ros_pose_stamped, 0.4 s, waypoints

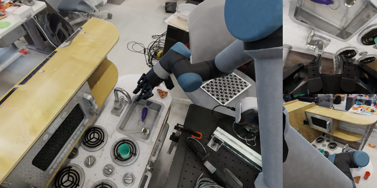R 597 -207 153, 49 42 -77, -57 81 8, 40. Camera 367 231 803, 26 -55 -79, -90 -43 0
pose: {position: {x: 0.5967, y: -0.2066, z: 0.1527}, orientation: {x: -0.271, y: 0.900, z: 0.140, w: 0.312}}
gripper: {position: 0.0401}

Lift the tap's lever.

pose: {position: {x: 0.6418, y: -0.2589, z: 0.1035}, orientation: {x: -0.223, y: 0.939, z: 0.245, w: 0.091}}
gripper: {position: 0.0291}
